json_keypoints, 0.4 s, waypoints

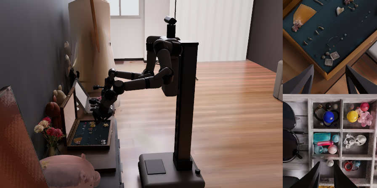R 527 -185 39, 34 0 -94, 0 -100 0, 20. L 526 445 152, 26 -28 -92, -74 -68 0, 48. Base. Camera 447 1912 853, -10 -93 -34, -99 11 0
{"right": {"points": [486.6, -185.6, 152.1, 527.2, -165.5, 39.2, 527.3, -205.4, 39.1]}, "left": {"points": [495.5, 479.0, 263.1, 501.3, 422.2, 152.2, 551.5, 468.3, 152.2]}, "base": [0.0, 0.0, 0.000]}

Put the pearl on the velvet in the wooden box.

{"right": {"points": [486.4, -185.3, 142.5, 527.0, -164.7, 29.6, 527.1, -205.6, 29.6]}, "left": {"points": [495.8, 479.5, 262.8, 500.5, 421.5, 152.2, 552.3, 469.0, 151.8]}}
